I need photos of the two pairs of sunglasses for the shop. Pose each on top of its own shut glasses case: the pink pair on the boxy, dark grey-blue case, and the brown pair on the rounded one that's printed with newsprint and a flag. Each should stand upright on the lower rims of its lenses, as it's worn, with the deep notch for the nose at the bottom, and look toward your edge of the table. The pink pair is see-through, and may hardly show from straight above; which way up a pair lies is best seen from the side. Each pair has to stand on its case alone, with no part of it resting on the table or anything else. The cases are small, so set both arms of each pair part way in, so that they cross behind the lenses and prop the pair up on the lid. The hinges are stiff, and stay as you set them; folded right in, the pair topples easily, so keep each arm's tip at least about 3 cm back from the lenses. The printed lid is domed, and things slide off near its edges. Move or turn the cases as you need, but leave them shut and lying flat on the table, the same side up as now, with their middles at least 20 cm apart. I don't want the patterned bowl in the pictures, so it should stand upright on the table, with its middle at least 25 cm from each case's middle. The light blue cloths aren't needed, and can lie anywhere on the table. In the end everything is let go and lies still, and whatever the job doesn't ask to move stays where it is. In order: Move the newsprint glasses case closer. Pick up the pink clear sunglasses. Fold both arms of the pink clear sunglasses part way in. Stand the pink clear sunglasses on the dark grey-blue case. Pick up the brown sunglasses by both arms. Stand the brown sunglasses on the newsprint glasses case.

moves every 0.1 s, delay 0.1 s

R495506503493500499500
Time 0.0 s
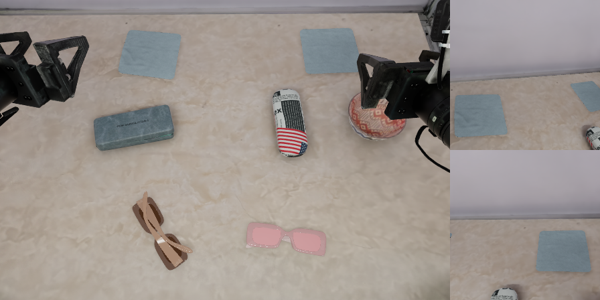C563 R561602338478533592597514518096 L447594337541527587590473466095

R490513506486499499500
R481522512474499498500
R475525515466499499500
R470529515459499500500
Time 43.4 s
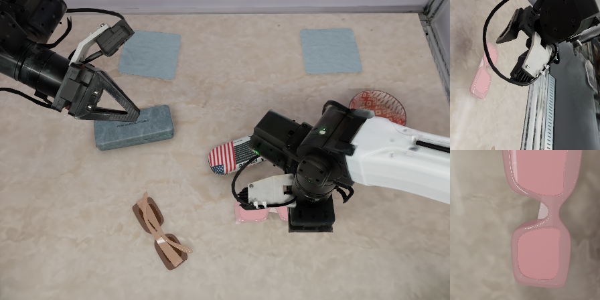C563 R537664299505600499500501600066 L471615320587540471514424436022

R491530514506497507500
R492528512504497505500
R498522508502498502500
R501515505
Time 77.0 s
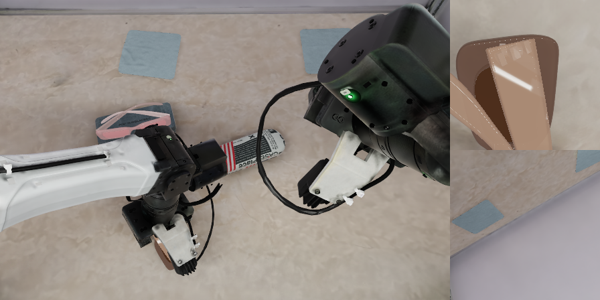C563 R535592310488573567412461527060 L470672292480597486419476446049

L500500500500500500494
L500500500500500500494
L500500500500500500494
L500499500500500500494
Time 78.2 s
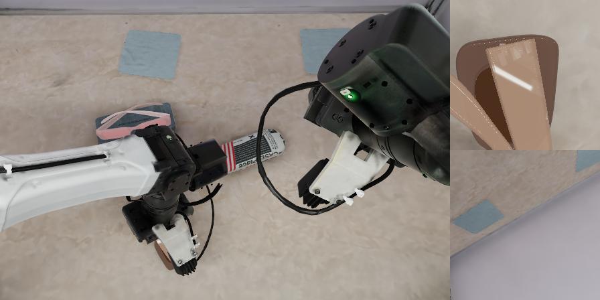C563 R535592310488573567412461527060 L470672292480597486419476446024

L500500500500500500494
L500500500500500500494
L500500500500500500495
L500500500500500500495
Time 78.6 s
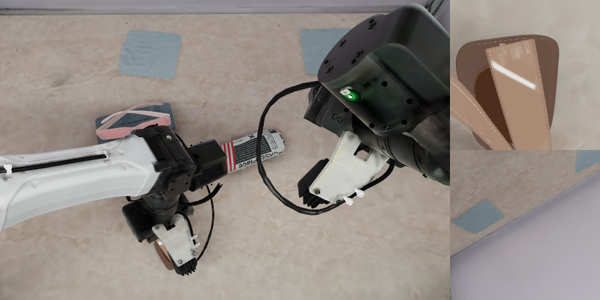C563 R535592310488573567412461527060 L470672292480597486419476446021

L500500500500500500507
hold
hold
hold
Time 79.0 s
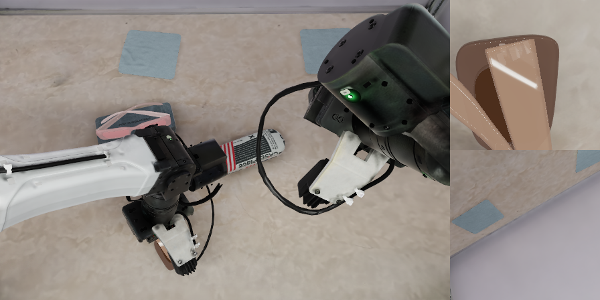C563 R535592310488573567412461527060 L470672292480597486419476446021

R500500500500500500495 L500486500
R500500500500500500495 L500473500500499500500
R500500500500500500492 L501456504496490498500
R500500500500500500492 L504440509494481496500
R500500500500500500492 L506440513490469494500
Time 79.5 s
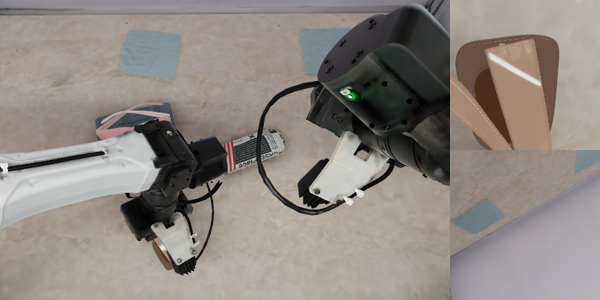C563 R535592310488573567412461527050 L471666293482597483421475444021

R500500500500500500492 L503447512487462494500
R489504497500499503492 L501457508483458495500
R478508494500497506492 L503462505481456495500
R458517488500494512492 L507464506481455495500
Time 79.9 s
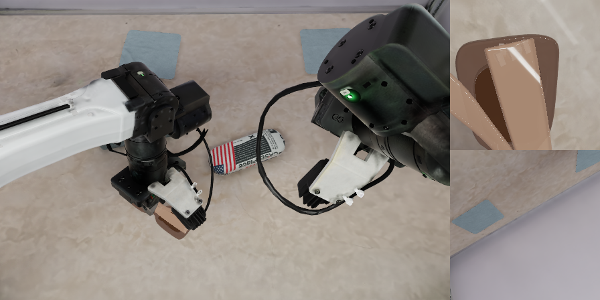C563 R534593310488574567412461527040 L471653300498595468444473422021

R440522483500492518492 L510466506481455495500
R426523480499491524492 L511467507480455494500
R420519479499490529492 L513467509480455494500
R417517480499490532492 L514465511480454493500
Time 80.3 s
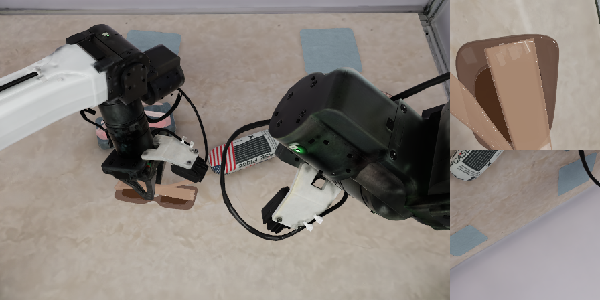C563 R519603305474572565414452519028 L472647303518588457479461411021

R415518479498490532492 L515461513481454492500
R423513482498491529495 L516458514482454491500
R432506484498492526500 L517454516484454490500
R453497489499495521500 L516452515486454489500
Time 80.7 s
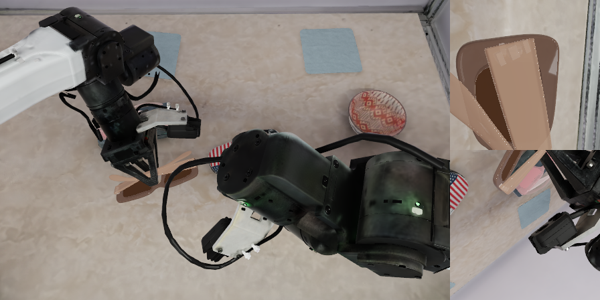C563 R500612300456566561423437513021 L474642308540580454516445418021

R470491492499497516500 L516451516486455489500
R481490494498498512500 L516456515489461489500
R486492494498498509500 L516460516491467489500
R489494493498498507500 L513470511494478491500
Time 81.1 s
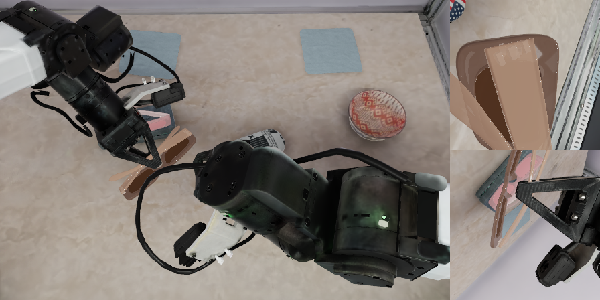C563 R495611299450561561429431512021 L476634311559573465542435436021

R490495493498498506500 L511475508497486492500
R492497494498498505500 L509479505500492493500
R494498495498498504500 L506480503501495494500
R497499497 L505480502502497494500
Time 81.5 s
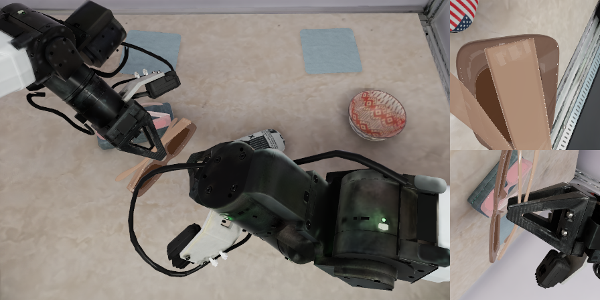C563 R492610298446560560432427512021 L477633313563571467548432444021

L505479502503498494500
L504481501503499494500
L503485501503499495500
L502492502502500497500
